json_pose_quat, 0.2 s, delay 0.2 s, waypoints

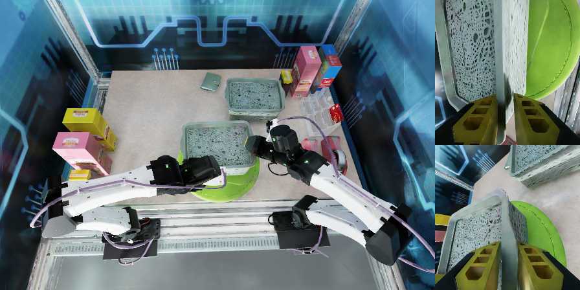R 242 -128 178, 65 49 -58, 3 -78 -63, 19. L 150 54 183, 54 -23 -81, -83 3 -56, 18. Camera -173 33 931, 48 -5 -87, -7 -100 2
{"right": {"position": [0.242, -0.128, 0.178], "rotation": [0.316, -0.884, 0.103, -0.328], "gripper": 0.019}, "left": {"position": [0.150, 0.054, 0.183], "rotation": [0.128, -0.639, 0.706, -0.280], "gripper": 0.018}}

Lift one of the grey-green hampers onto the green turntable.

{"right": {"position": [0.241, -0.128, 0.175], "rotation": [0.339, -0.872, 0.113, -0.334], "gripper": 0.000}, "left": {"position": [0.151, 0.046, 0.181], "rotation": [0.109, -0.648, 0.687, -0.309], "gripper": 0.000}}
